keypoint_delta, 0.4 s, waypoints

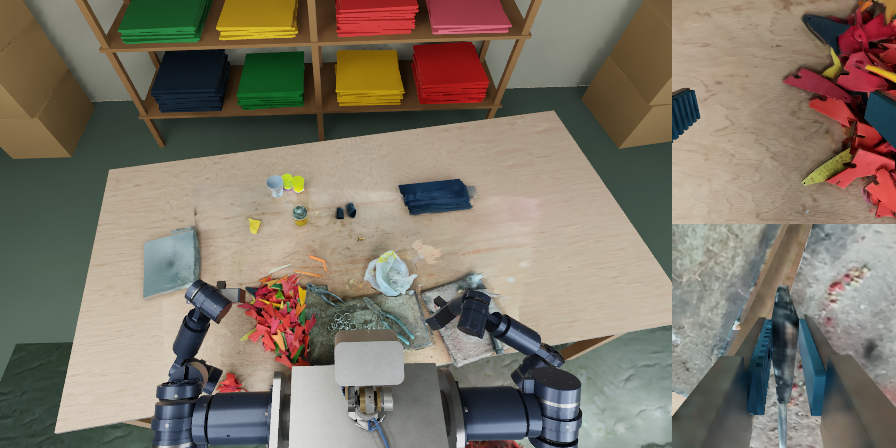R 319 1308 455, -16 97 19, 80 2 59, 15. L -398 1238 490, -1 96 29, 100 1 2, 92. Camera 1363, -2 84 54, 100 2 0

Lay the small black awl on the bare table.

R542467633542502525525499493 L500500500
